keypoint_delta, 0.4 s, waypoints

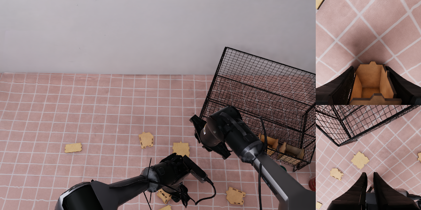R 142 785 294, -7 99 13, 64 15 -75, 12. L 40 926 187, -4 100 -3, 71 1 -70, 51. Camera 939, 0 88 47, 100 -1 0

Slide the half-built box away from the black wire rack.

R500500500503501497497500503 L506484503500500515516501500
